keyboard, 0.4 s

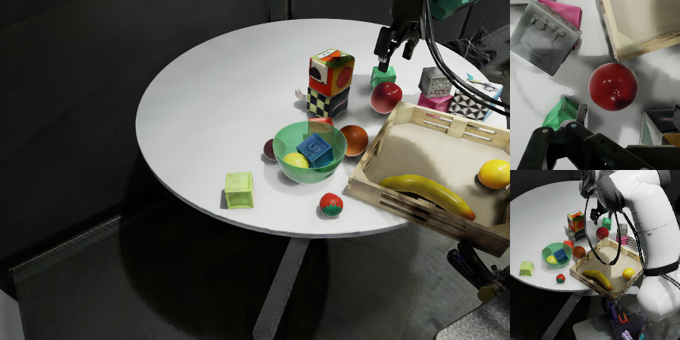R 296 427 741, -4 100 -1, -79 -4 -61, 88. Camera 561, -5 71 70, 100 8 0

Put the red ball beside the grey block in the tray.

> a1 f5 s5 x1
